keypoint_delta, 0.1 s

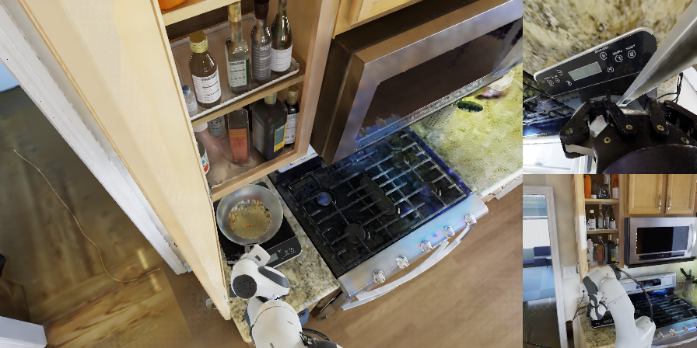R -46 1310 396, -2 85 53, -100 1 -4, 56. Camera 1419, 1 87 50, 100 -1 0

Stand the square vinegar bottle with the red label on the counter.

R521442486485499508495498498
